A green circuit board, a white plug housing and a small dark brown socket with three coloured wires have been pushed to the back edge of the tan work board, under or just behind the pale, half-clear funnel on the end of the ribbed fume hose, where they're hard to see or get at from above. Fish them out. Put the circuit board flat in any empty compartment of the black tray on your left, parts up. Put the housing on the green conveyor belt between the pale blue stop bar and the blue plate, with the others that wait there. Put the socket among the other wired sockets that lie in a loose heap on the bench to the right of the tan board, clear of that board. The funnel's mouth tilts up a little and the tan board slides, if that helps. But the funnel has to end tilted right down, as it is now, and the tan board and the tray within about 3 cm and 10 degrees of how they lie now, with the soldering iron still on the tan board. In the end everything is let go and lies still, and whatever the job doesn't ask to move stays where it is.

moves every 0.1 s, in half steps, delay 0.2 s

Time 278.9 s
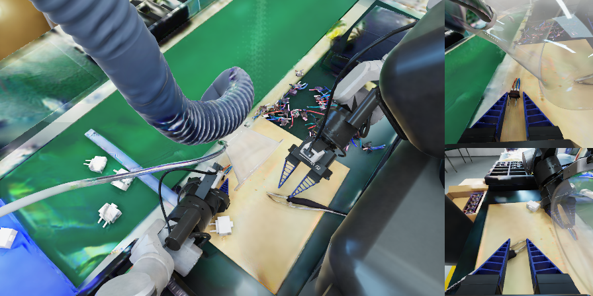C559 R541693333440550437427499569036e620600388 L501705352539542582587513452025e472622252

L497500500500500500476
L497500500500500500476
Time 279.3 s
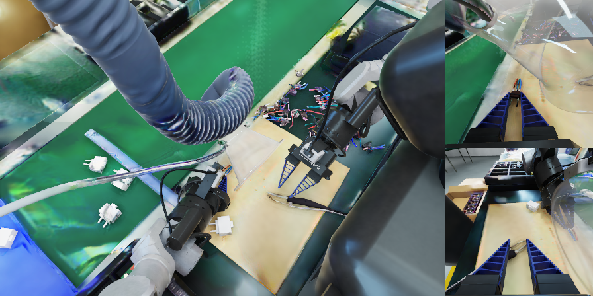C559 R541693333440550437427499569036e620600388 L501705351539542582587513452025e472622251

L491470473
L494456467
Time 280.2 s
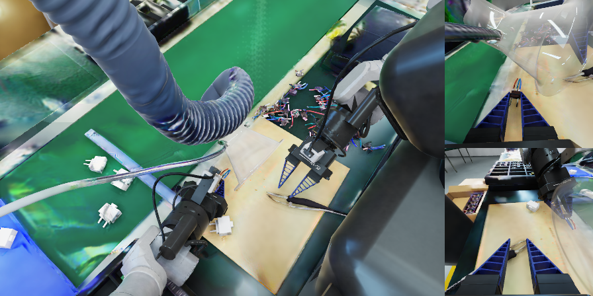C559 R541693333440550437427499569036e620600388 L500698346539542582587513452025e469617244

hold
L489494473499496498490
L479486448496494498490
L474486433493494498490
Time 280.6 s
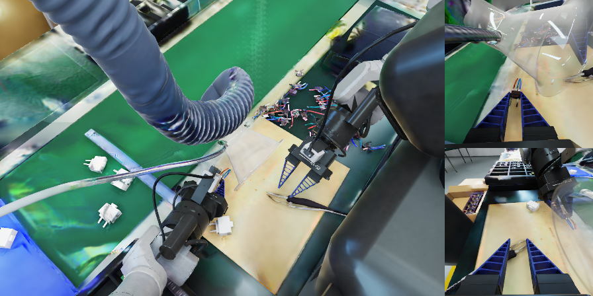C559 R541693333440550437427499569036e620600388 L499697344538542583587513453025e468616242

L484484436495494497490
L500490433495494497490
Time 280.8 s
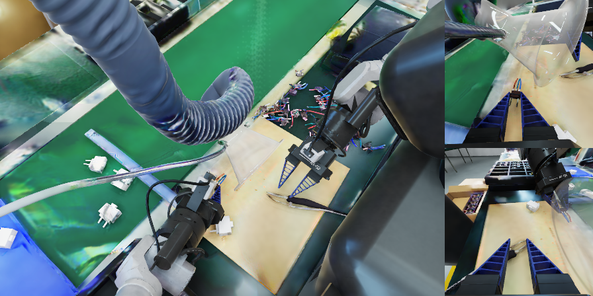C559 R541693333440550437427499569036e620600388 L495695336536544583589511455025e467612235

L516492433495494497490
L536494443496494495490
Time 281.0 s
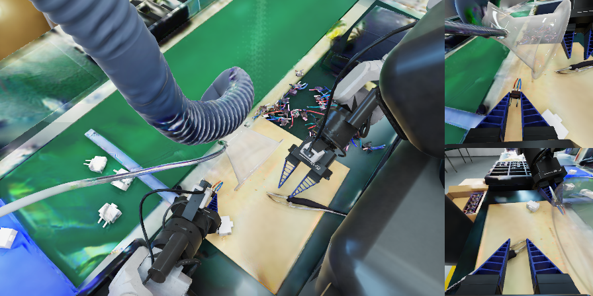C559 R541693333440550437427499569036e620600388 L495695331535545582590510457025e467610230

L548498448498494494490
L559500455498494494490
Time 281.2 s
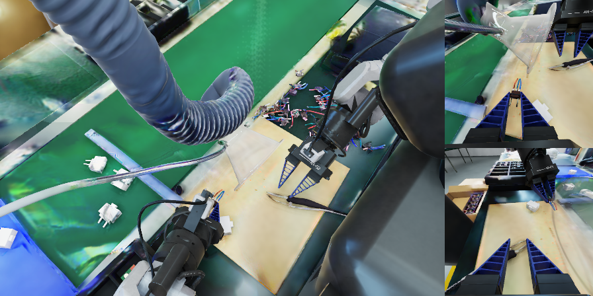C559 R541693333440550437427499569036e620600388 L497694325533546583591509459025e468610224

L559502458498494494490
L565502468498496494490
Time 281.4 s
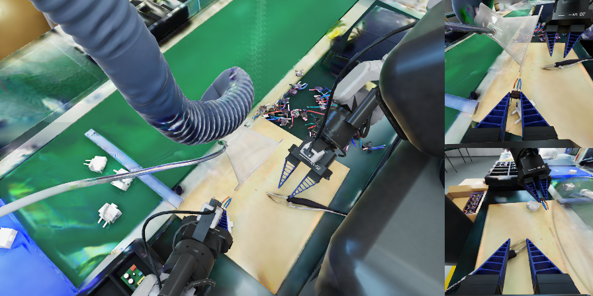C559 R541693333440550437427499569036e620600388 L505694319532546583592507461025e472613215

L564508474
L568510489499496496490
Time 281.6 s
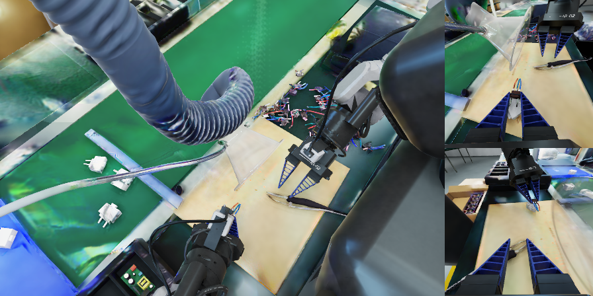C559 R541693333440550437427499569036e620600388 L511695316532546583592505461025e476617210

Re510504497 L569516496
Re510504497 L567516503
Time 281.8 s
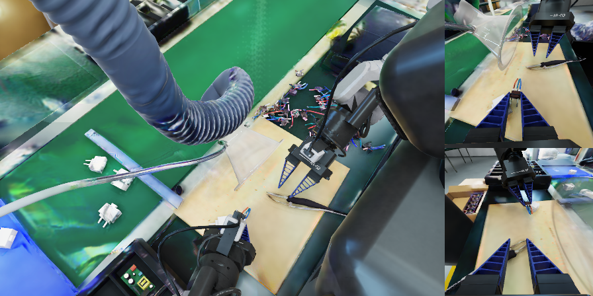C559 R541693332440550437427499569036e620601388 L518697315532547583592504462025e482624205

L565518504
L542526510
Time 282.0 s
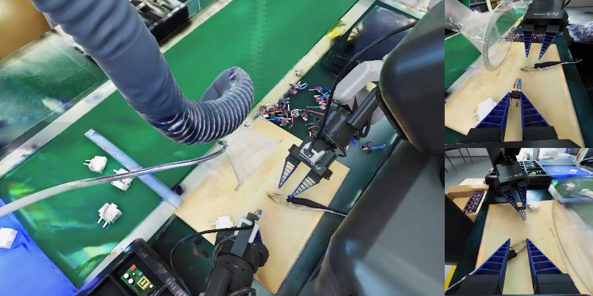C559 R541693332440550437427499569036e621601388 L525698316531546583593504463025e489630202

L516532513
L501530507
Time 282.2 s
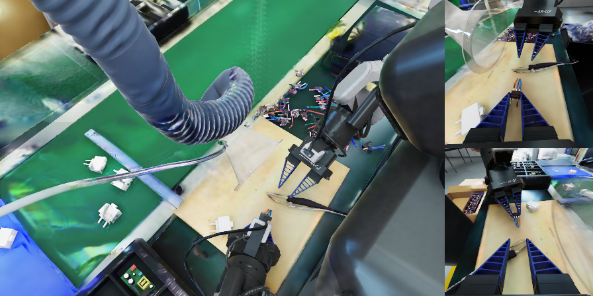C559 R541693332440550437427499569036e621601388 L529701317531546583593503463025e493634203

L501520502
L502510499499500498514
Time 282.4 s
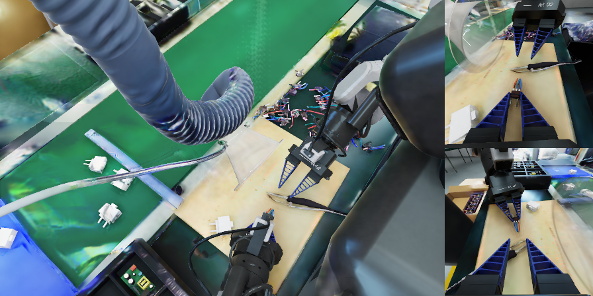C559 R540693333440550437427499569036e621601388 L529704317531546583593504463025e493635204

L500504500500500497511
L500502500502500499509
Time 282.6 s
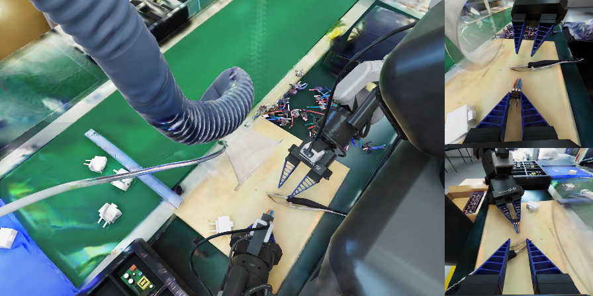C559 R540693332440550437427499569036e621601388 L529704318531546583593503463030e493635205

L500504497
hold
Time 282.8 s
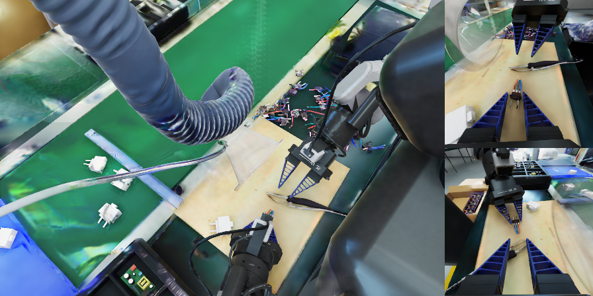C559 R541693332440550437427499569036e621601388 L529704318531545583593503463035e492635205

hold
L496490488
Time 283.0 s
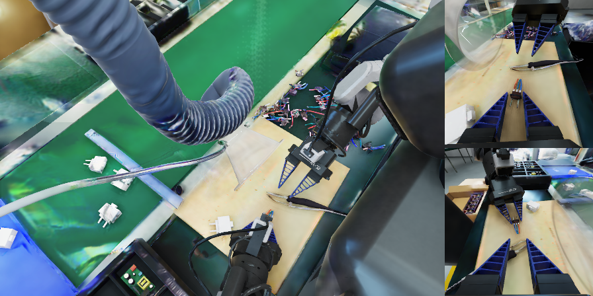C559 R541693332440550437427499569036e621601388 L529704317531546583593503463035e492635205

L492480478
R494506489 L475472469494486499516
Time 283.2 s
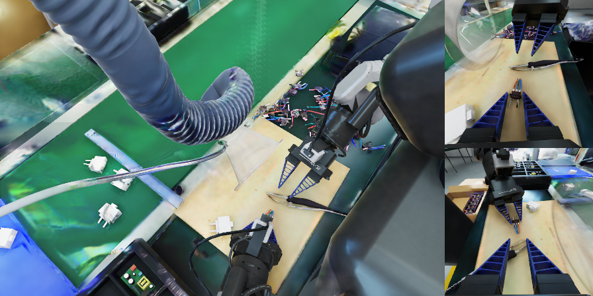C559 R541693332440550437427499569036e621601388 L528703316532546583593503463035e492634203

R485512479 L460468466489470499516
R482512468 L451468462489462499509
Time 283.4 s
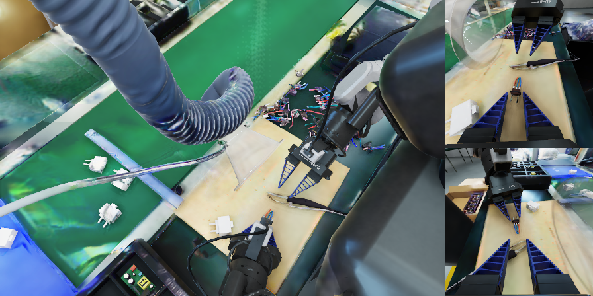C559 R540694332440550438428499569036e620602388 L525701313526548583595502469045e498633197

R483512470 L450468466489462499500
R489506480 L469480481494478499500
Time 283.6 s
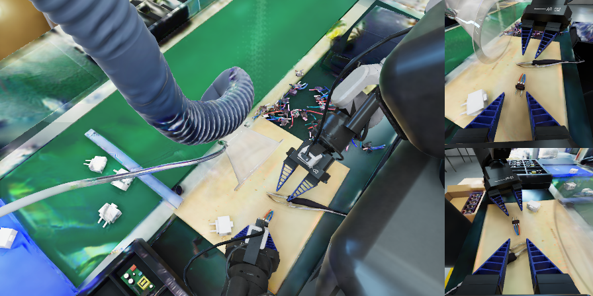C559 R538695329440550438428499569036e619605388 L520698309515552584598501482050e508633190

R489504480500502500500 L468488492494480499508
R488508482 L458496493492478499508
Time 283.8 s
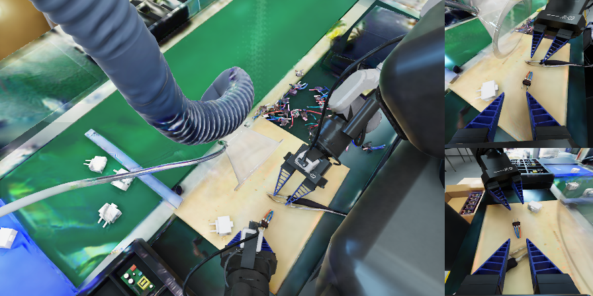C559 R537696328440550438428499569036e618606388 L517696307509554584599500489052e514633188

R490506475 L461492493494478499505e542508494
R491504482 L468498495496482501500
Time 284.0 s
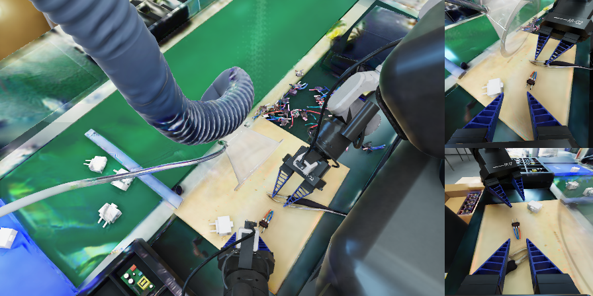C559 R536697326439550438428499570036e617607387 L513696307502557582600500497057e518634187

R492504486 L474500500494486499500
R494504489 L478502502494490499500
